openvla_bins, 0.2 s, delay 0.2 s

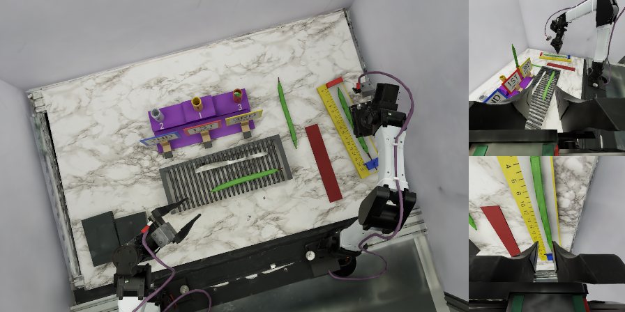R 410 -89 1280, -3 -13 99, 97 -25 0, 32. L -114 140 1036, 79 -61 7, 62 78 -9, 49. Camera 1342, 0 -11 -99

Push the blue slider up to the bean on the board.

139 149 125 140 129 138 91 128 128 128 128 128 128 144
